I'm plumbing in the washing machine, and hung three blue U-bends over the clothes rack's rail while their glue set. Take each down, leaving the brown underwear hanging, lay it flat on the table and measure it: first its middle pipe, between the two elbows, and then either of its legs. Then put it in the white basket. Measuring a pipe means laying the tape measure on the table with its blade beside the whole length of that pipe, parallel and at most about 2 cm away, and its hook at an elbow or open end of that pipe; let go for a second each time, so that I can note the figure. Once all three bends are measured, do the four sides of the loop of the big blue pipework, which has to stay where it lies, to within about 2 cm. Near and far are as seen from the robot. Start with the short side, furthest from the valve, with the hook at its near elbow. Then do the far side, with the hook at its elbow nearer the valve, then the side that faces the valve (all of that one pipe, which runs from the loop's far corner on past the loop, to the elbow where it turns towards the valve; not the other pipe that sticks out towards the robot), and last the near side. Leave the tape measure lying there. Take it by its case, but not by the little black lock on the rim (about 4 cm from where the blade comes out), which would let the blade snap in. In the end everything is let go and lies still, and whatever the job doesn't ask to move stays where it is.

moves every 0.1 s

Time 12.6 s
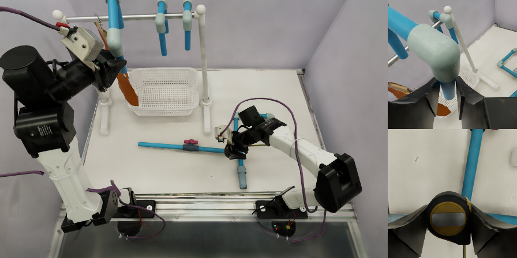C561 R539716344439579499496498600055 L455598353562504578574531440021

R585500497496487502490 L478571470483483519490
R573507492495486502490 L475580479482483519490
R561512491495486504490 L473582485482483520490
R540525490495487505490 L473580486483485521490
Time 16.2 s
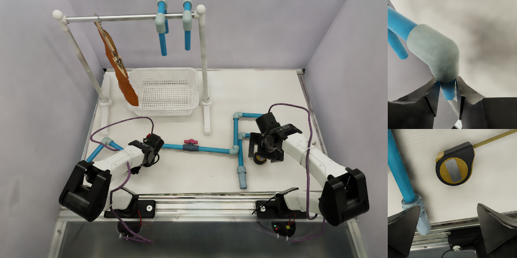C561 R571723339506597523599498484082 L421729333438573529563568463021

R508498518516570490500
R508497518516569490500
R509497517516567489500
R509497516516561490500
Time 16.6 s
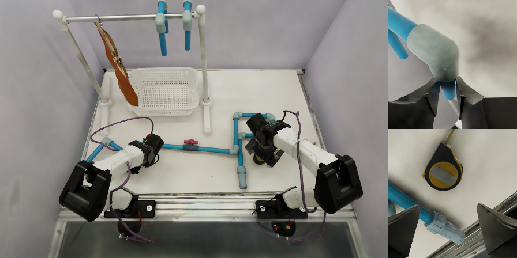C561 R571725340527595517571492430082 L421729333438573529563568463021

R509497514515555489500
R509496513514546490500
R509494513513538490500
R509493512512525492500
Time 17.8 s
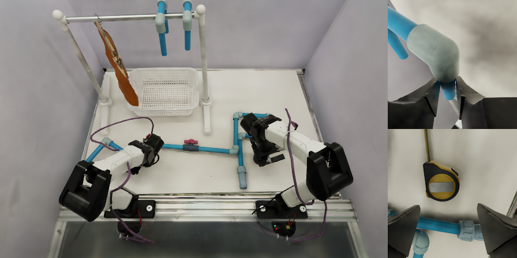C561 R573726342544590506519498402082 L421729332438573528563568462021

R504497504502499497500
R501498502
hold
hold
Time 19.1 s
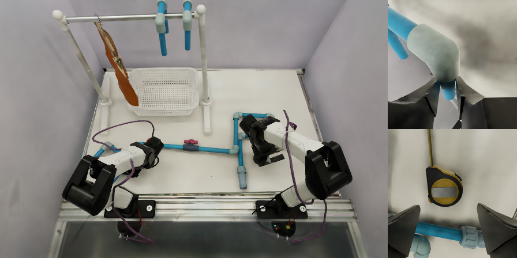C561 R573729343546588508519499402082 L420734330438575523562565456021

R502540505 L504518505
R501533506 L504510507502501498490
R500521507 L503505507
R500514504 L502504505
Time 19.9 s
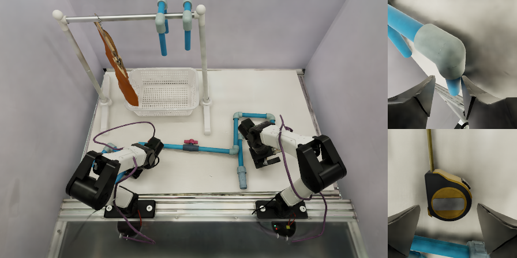C561 R573738345545589509519501402082 L421737331439576524563564456036

R503507497498500500460 L502484501
R502505498498500500460 L510471499
R500503499499500500460 L514460501503497498500
R499501499499500500477 L515456501505492496500
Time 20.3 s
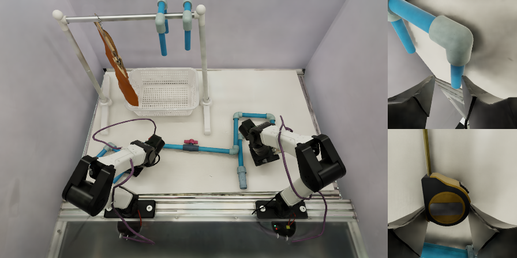C561 R574739344545589508519500402054 L423730333440576526563564457037

R499502499499500500477 L506467501505484494507
R499502499499500500477 L499480500505480492507
R499487499 L495491503506476489510
R499472499 L495497507507475487505
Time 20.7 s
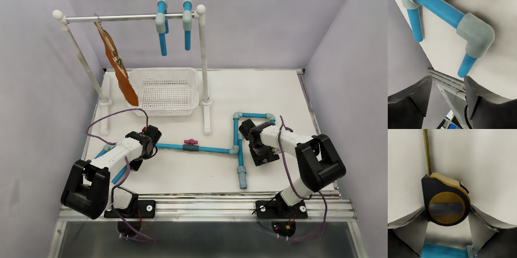C561 R574738344546589508519499402054 L421724334440578520573563473047

R499449499499497500490 L499498512509476486508
R498428499500494501490 L501500515510476485505
R498431496502483501490 L502500517511476485508
R500445488500473500490 L502500519512476484505
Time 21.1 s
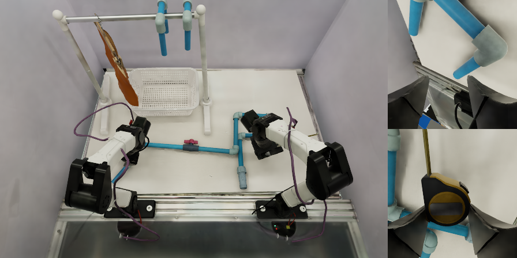C561 R573723346543589514526503403054 L418723336444582511582556496055

R502467481497464498490 L502500521513476484507
R501479482497458496490 L502500522513476484505
R499487484498455496490 L503500524514476484508
R497489488500453497490 L503500525514476484505
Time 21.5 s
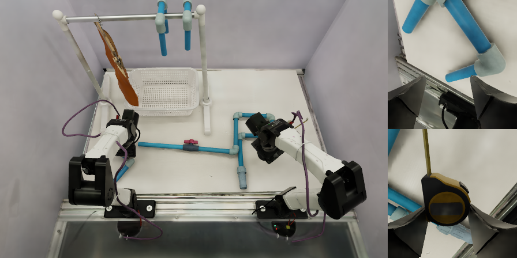C561 R574718340537590524559498419054 L416724339452587506586546521064

R495488493502453499490 L503500526515476484507
R492488496503453501490 L503499527515475485505
R488488497503452502490 L502499527515475485508
R486489497503452502490 L502498528516475485505
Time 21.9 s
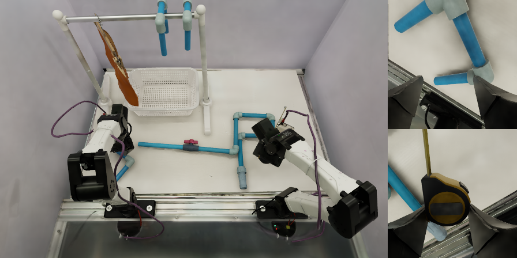C561 R574716336524590536587497451054 L414724343460592504583534545072

R482490498503452502490 L501498528516475485507
R479491498503452502490 L501497529516475485505
R476491499504451503490 L501497530516475485508
R473492500504451504490 L501496530516475485505
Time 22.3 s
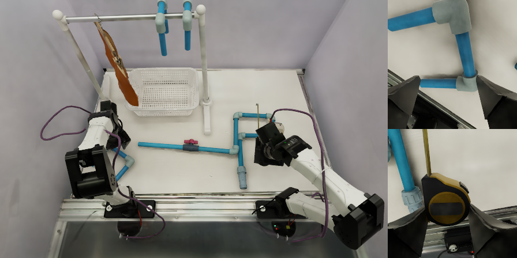C561 R571716334507591541600496491054 L413725347469595504572521567080

R470492501505451505490 L501496530516476485507
R466492502505451505490 L501495530515477486500
R462492502505451506490 L503495526513483489500
R460492502505451506490 L505495522510490492500
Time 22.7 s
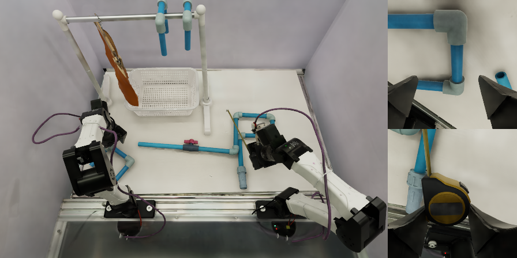C561 R566716332489592538594497535054 L412725351477597507558509581085

R456493502505453507490 L506495518508495495500
R452494502504454507490 L504495516507497496500
R440494501505456507490 L503495515506497497500
R431493500505458508490 L503494515506498497500
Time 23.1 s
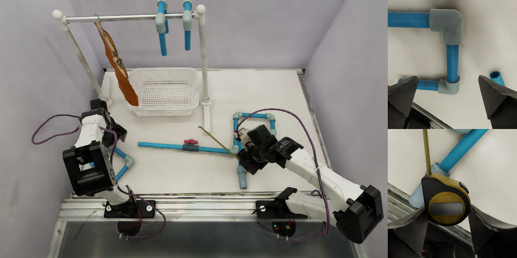C561 R558719330477593528575498566054 L412725352478597508557506582085

R418491500506466510490 L502495513505498498500
R409488502507475512490 L501497509504499498500
R404486503507487513490 L501499504
R402487502507496513490
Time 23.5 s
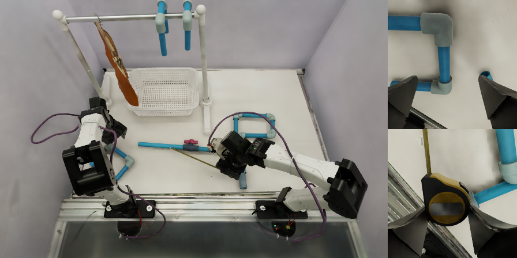C561 R536723326471594516547499589054 L413724355480597512555500583085

R403487502506504513490
R403487502506508513490
R403487501505510513490
R403487500504510513490
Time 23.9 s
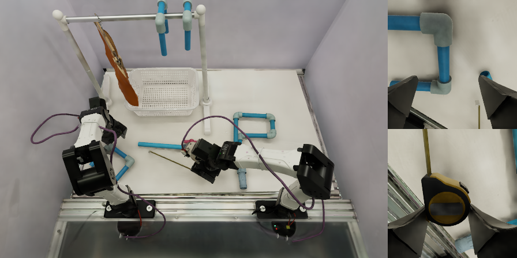C561 R512726324471594518546497589054 L413724355481597513555500583085

R404490502503510512490
R406493505503509512490
R411498514503508511490
R416501519502507511490
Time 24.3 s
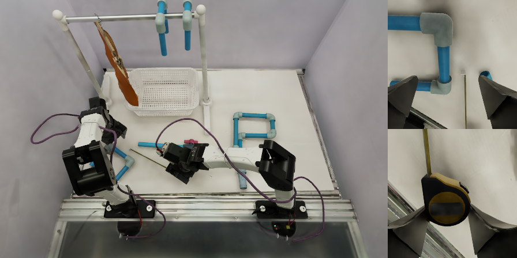C561 R488731326470593521550497586054 L413724355481597513555500583085

R428500522502505510490
R440498521502504509490
R461490514502503508490
R476484509501503508490
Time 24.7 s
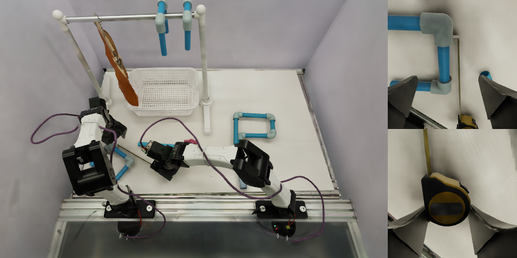C561 R473737331468592522551497586054 L413724355481597513555500583085

R486480506501503507490
R487479505501503507490
R486479504501503507490
R486479503501503507490
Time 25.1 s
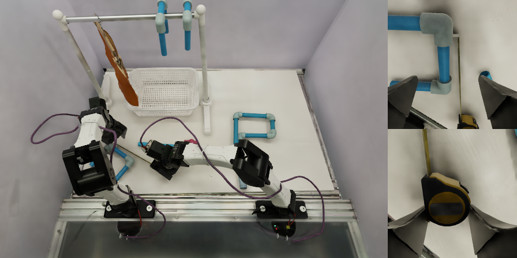C561 R473737332468592522552498585054 L413724355481597513555500583086

R487481503501502507490
R490485502501502505490
R493488501501501504490
R494489501501501504490
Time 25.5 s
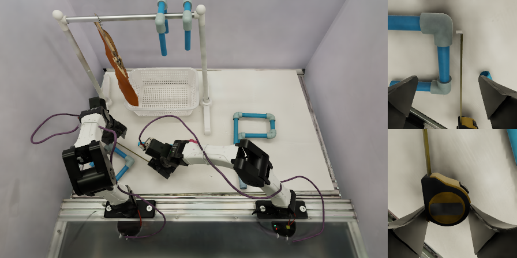C561 R471734332466591523554499584054 L413724355481597513555500583085

R496492501
R498493501
R498494501
R498494501
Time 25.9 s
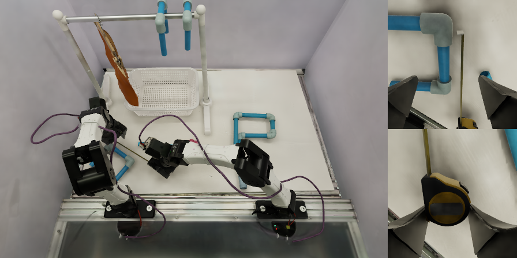C561 R470733332465591523554500584054 L413724355481597513555500583085

R498496501
hold
R500503500
R501504499
